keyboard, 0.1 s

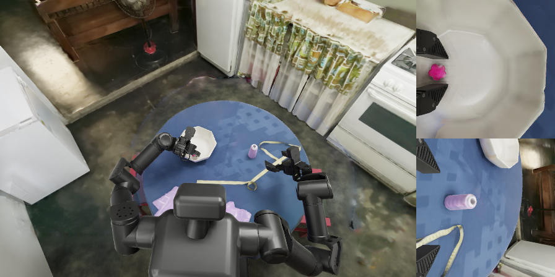R 336 1064 577, -39 62 68, 87 0 50, 108. L -100 1188 673, 13 94 32, 92 1 -39, 42. Camera 1214, -1 84 55, 100 1 0

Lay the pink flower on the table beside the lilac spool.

L> x42
